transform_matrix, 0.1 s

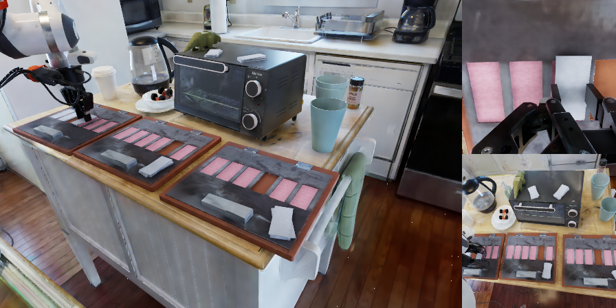R 474 321 33, 0 0 -100, 0 100 0, 33. Camera 1 -567 410, 71 47 -52, 54 -84 -3
matrix: -1.000 0.003 0.005 0.474 0.003 1.000 0.004 0.321 -0.005 0.004 -1.000 0.033; gripper: 0.033

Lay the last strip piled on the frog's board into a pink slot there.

matrix: -1.000 -0.018 -0.002 0.479 -0.018 1.000 -0.006 0.318 0.002 -0.006 -1.000 0.030; gripper: 0.000
